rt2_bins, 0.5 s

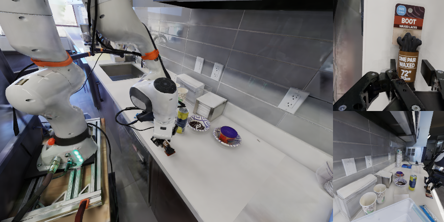R 376 -115 31, 16 18 -97, 94 28 20, 43. Camera 172 -513 523, 36 74 -57, 92 -38 9

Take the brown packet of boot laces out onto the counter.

0 126 126 159 128 128 128 17
